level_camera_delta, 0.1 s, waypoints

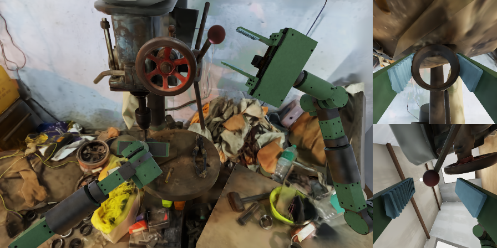R 111 142 434, -93 -35 6, -35 88 -31, 65. L -113 559 530, 0 72 70, -100 -1 1, 60. Camera 918, 3 63 77, 100 -4 0

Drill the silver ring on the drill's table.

R550564484510493481499 L525488471501500499459
